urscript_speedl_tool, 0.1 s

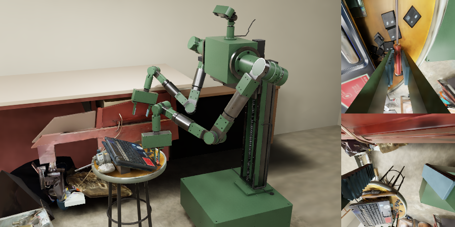R -192 781 2140, -26 96 -10, 89 28 36, 86. L -74 892 1729, 0 100 0, 97 0 25, 13. Camera 909, 0 34 94, 100 0 0

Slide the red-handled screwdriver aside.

speedl(in_tool([0.000, 0.000, 0.000, 0.00, 0.00, 0.00]), a=5) # right
rq_move(0) # right
speedl(in_tool([0.000, 0.002, -0.037, 0.01, 0.06, 0.00]), a=5) # left
rq_move(243) # left
